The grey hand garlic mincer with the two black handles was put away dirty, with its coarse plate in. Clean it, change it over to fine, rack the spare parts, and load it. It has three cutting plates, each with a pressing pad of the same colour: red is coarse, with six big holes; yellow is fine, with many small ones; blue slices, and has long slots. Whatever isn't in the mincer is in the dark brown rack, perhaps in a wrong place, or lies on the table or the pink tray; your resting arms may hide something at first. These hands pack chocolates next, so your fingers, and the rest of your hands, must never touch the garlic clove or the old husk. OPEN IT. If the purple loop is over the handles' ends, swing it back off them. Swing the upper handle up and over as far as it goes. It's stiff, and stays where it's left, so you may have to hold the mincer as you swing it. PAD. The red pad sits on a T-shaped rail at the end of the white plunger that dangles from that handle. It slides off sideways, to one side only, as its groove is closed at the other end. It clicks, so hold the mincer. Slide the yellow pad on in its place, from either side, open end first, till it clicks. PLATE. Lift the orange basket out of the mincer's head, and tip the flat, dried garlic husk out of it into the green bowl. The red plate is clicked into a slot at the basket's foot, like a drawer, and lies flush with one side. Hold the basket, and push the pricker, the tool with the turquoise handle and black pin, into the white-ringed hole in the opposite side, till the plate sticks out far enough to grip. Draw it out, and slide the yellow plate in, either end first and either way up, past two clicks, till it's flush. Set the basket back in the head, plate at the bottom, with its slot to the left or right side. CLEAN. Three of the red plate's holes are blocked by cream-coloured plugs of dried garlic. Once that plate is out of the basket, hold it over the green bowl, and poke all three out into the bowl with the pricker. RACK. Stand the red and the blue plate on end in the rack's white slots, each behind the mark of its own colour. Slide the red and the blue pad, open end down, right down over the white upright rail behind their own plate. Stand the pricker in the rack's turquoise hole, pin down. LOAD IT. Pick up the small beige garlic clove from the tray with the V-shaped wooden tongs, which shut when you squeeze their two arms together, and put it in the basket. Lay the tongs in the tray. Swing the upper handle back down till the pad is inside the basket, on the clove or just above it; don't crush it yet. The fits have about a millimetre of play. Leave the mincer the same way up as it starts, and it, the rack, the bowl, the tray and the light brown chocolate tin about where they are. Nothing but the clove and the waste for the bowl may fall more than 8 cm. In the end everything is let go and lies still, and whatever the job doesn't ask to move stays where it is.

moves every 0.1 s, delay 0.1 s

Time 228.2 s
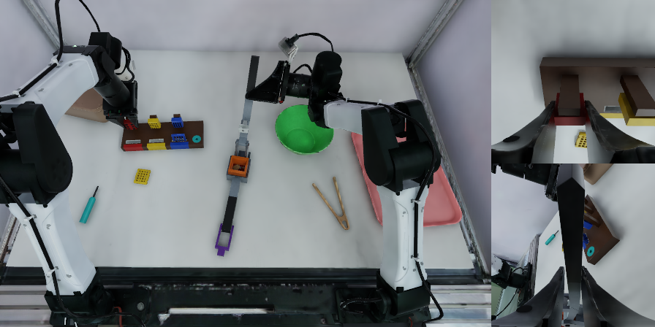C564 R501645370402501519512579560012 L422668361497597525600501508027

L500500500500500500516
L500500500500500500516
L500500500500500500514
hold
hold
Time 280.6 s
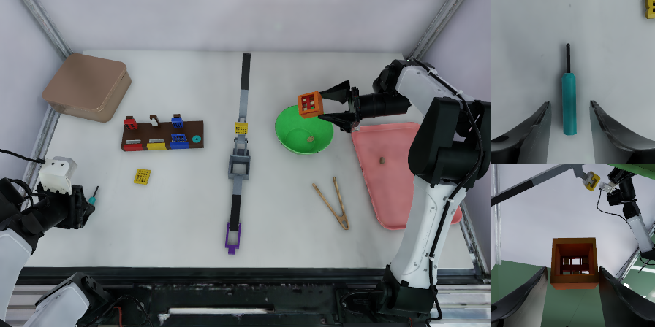C564 R544641354403526502505529404046 L402673305512571569599500483038

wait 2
R498500494502497491490
R497500489504493483490
R497499483507490472490
R499494480510488464490
R497486480514489460490
R497482483515490459490
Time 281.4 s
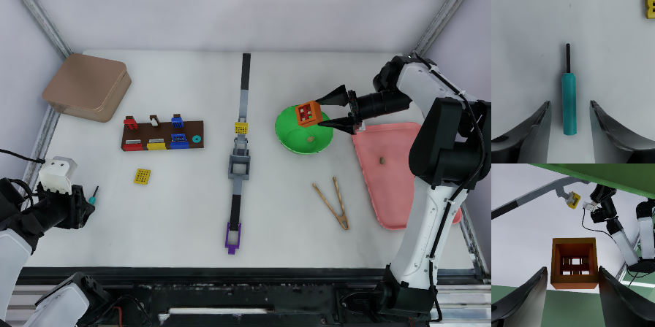C564 R543644351410544496518528406046 L402673305512571569599500483038

R500487489512494469490
R504495496509497478490
R507501502506500485490
R507501503505501489490
R506497503506501490490
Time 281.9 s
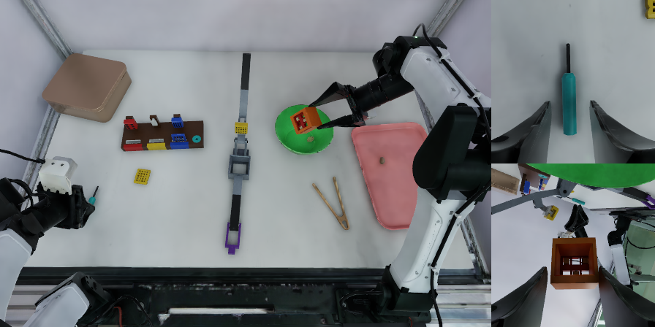C564 R542641346425566493533528410046 L402673305512571569599500483038

R504495503507500489490
R500492502514501479490
R496489502520502469490
R495489501520502471490
R497493503516503477490
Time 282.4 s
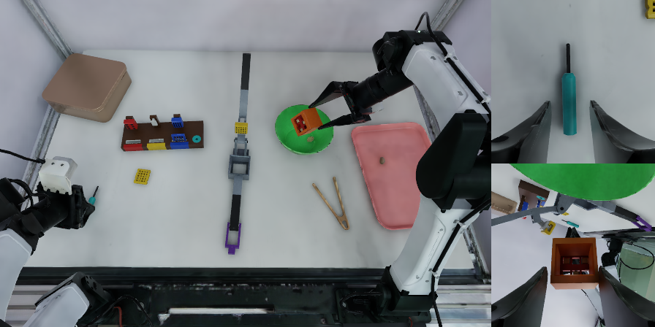C564 R541639346440580501539530413046 L402673305512571569599500483038

R504503507509504486490
R508513508503504490490
R507514507501503493490
R505510505502502495490
R503508506505503493490
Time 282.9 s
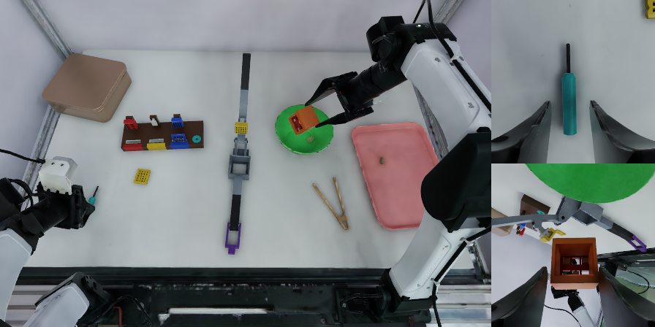C564 R540637346452587510543533416046 L402673305512571569599500483038

R501506506508505489490
R497500509516508482490
R492490512524510477490
R490485518530514475490
R493484526533517475490
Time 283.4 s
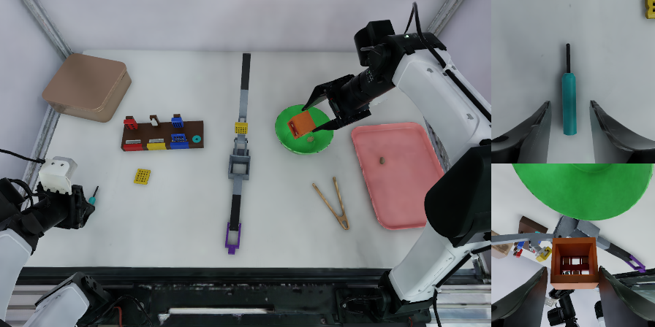C564 R539639345468592521544534417046 L402673305512571569599500483038

R500490528526515482490
R506495527518512488490
R509497523511509493490
R509498517508506496490
R506499512506504497490
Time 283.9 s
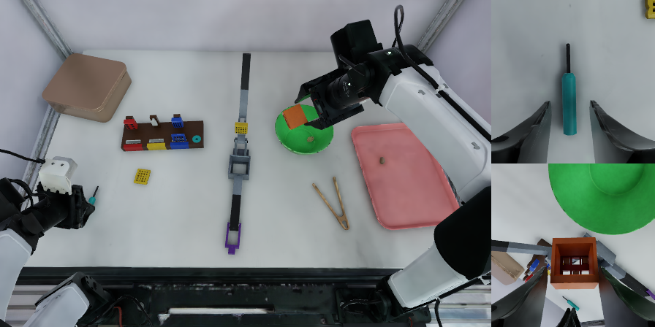C564 R535637348487589543543544421046 L402673305512571569599500483038

R505499511505503498490
R503498508504502498490
R502498505503501499490
R501499503
hold
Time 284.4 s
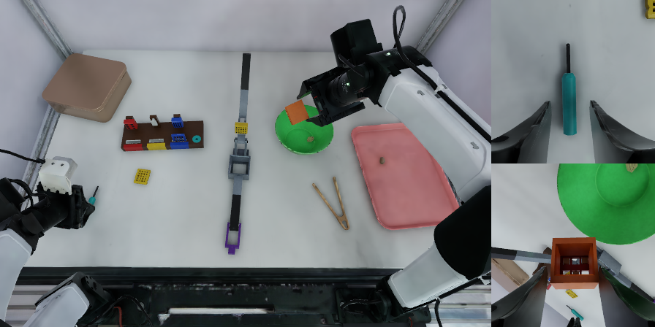C564 R537637351490588547542547422046 L402673305512571569599500483038

hold
hold
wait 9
R503500500496500512490
R507501501493500524490
R509502502490499535490
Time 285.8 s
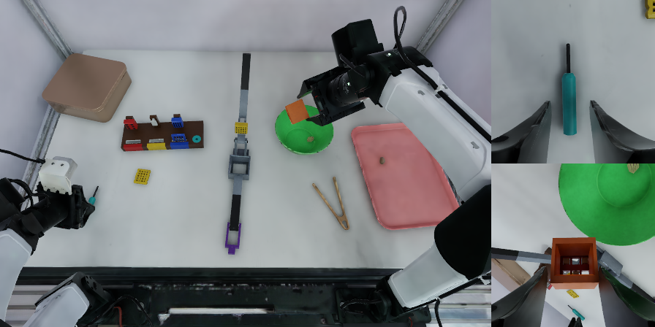C564 R538637352487588546539547421046 L402673305512571569599500483038

R505501502490498541490
R495499502490496545490
R488501502490494547490
R487504502488494549490
R488507501487494550490
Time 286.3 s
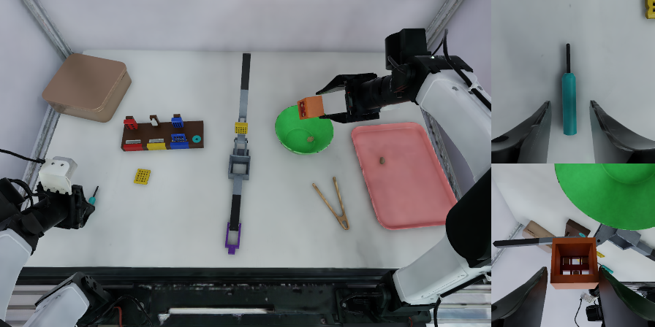C564 R546638353452579538515550414046 L402673305512571569599500483038

R490505501487494550490
R491502501488495551490
R491499501489495551490
R492498499489495551490
R494494499492496539490
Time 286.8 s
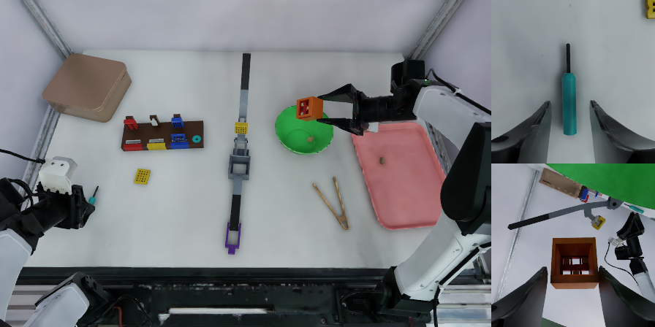C564 R545644354415546526490536407046 L402673305512571569599500483038

R495489500496496527490
R496486500499496517490
R497488500499496513490
R498493498498497510490
R498495498497497509490
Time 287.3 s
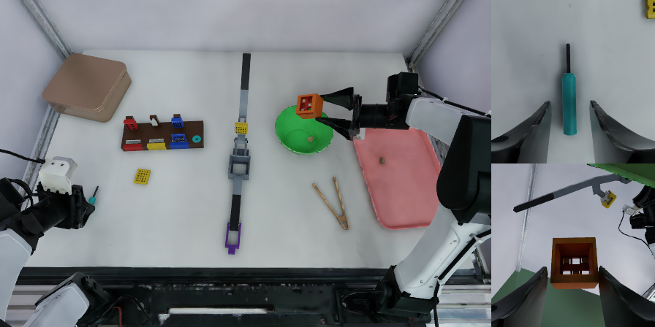C564 R544642354409532525486532406046 L402673305512571569599500483038

R498497499497498508490
R499499499497498506490
R499499499499499504490
R500498499
R500498499
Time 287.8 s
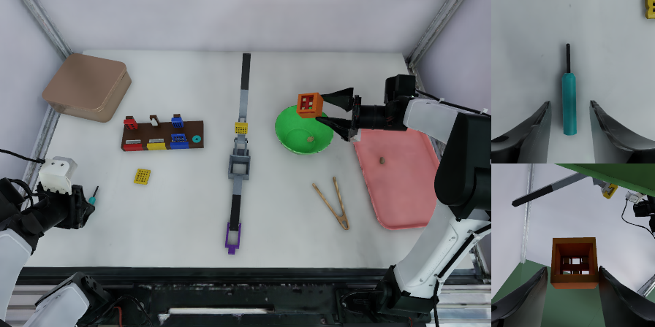C564 R544642354406525522485529405046 L402673305512571569599500483038

hold
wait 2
R498500499501499495490
R496500498503499491490
R495499498504499487490
R496497501506499483490
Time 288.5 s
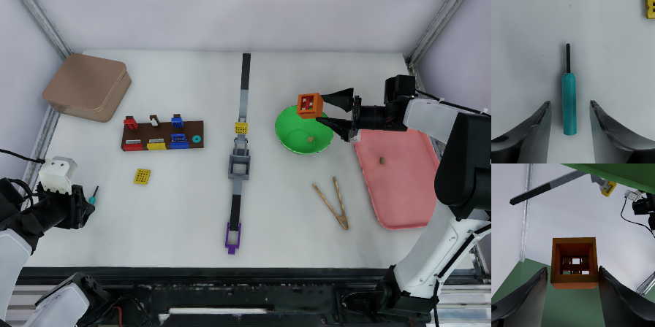C564 R544642353406527522486528405046 L402673305512571569599500483038

R497494502509499479490
R495492500511498476490
R493490498513497469490
R492488497515497463490
R492486497519496454490
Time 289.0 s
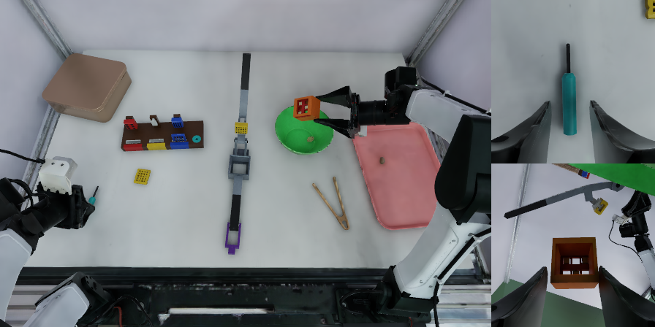C564 R542642353413543522494536407046 L402673305512571569599500483038

R494487496521496446490
R496489496523496440490
R500490497523497437490
R506492498523498438490
R512492501522500439490
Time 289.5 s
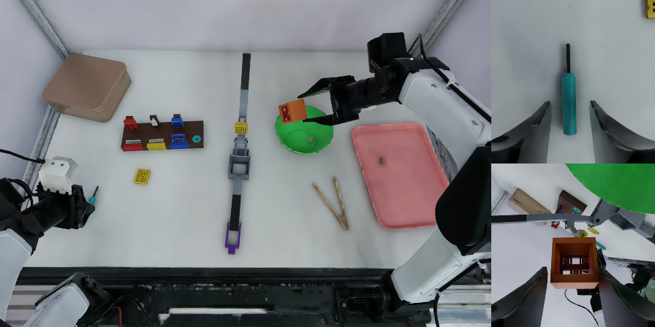C564 R533638350449580532532552421046 L402673305512571569599500483038

R519494504517502454490
R523492507512504468490
R525490508509504481490
R523487508508504486490
R518485508508503490490
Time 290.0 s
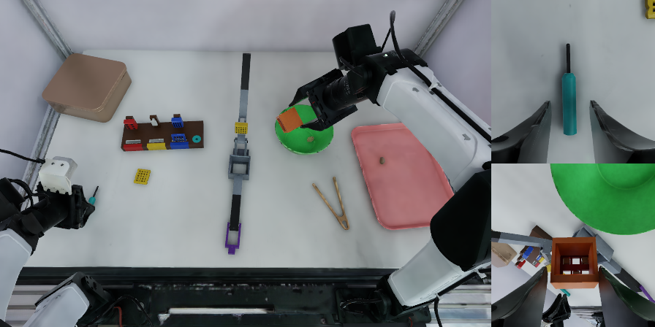C564 R533640349475589539550546426046 L402673305512571569599500483038

R515484507508502491490
R512484506507502493490
R510486505506502495490
R506493504503501497490
R504501502
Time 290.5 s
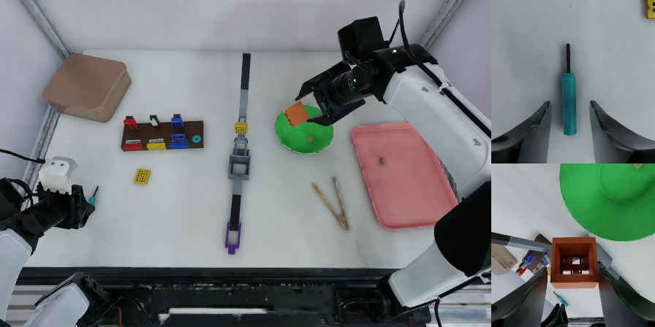C564 R536636351482587545552548429046 L402673305512571569599500483038

R502505501
R500505500
R498505500
R498505500
R498504500
R498504500
R498504500
R498504500
R498504500
R498504500
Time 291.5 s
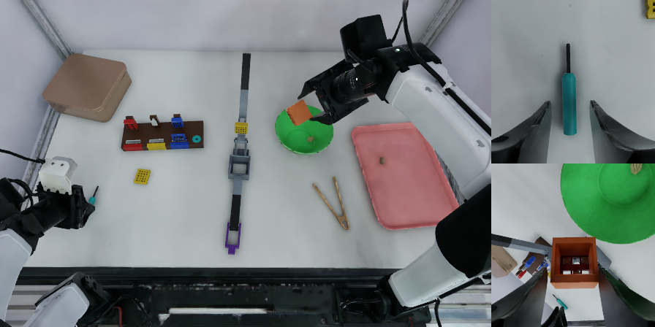C564 R537635351483587546552547429046 L402673305512571569599500483038

R499502500
hold
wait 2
R503501502495500511490
R507502503490500522490
R509503504486500532490
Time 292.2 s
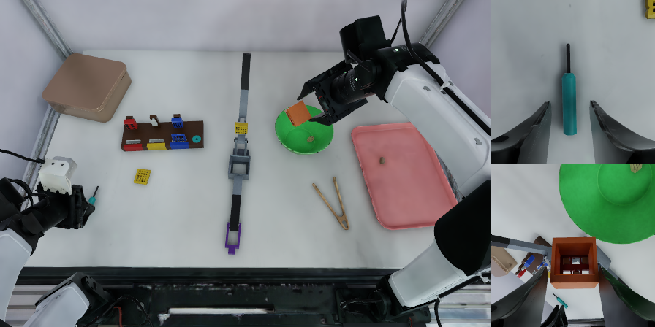C564 R538636351480588544550547428046 L402673305512571569599500483038

R508501503484499538490
R499498499483497542490
R493494497483496545490
R491493495483495546490
R491492494482496547490
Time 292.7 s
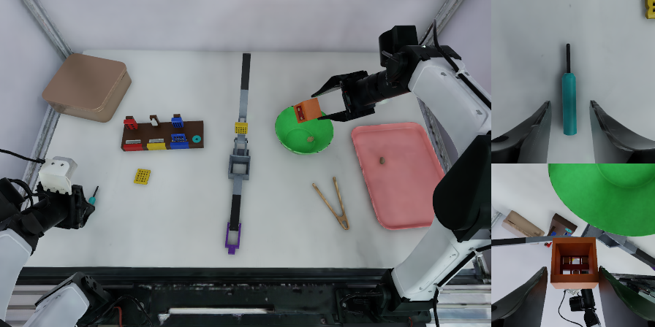C564 R545641355446580528527547416046 L402673305512571569599500483038

R492491494483496548490
R493489494483496548490
R494487495484497548490
R495486495485498548490
R495482495490498537490
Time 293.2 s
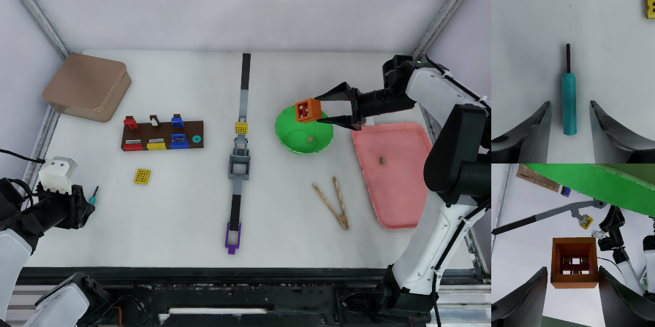C564 R545646355414550512507534406046 L402673305512571569599500483038

R496478495494499526490
R497474497499500516490
R498474497500501512490
R499479497500501510490
R499481497499501508490
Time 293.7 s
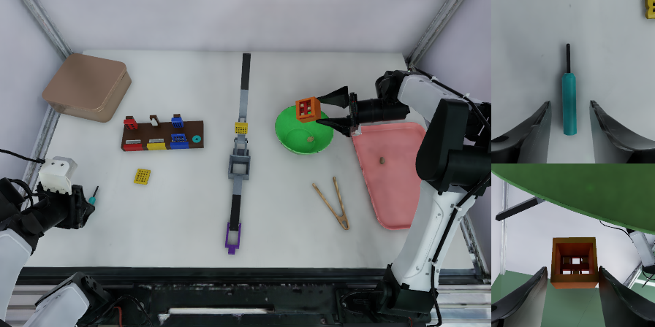C564 R544646355405532508502529404046 L402673305512571569599500483038

R499483497499501507490
R500486498500501505490
R500490498500500503490
R501493498
R501495499
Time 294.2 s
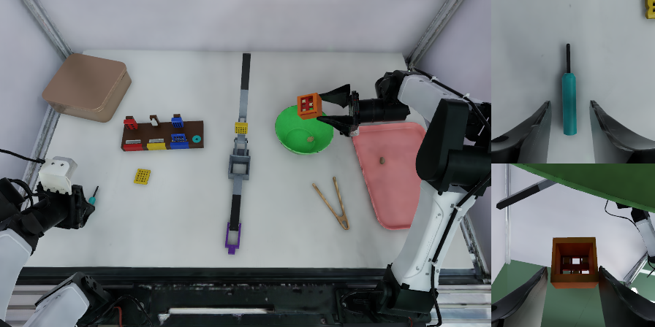C564 R544643354404525508499527404046 L402673305512571569599500483038

R500496500
R500497501
R500497501
hold
hold
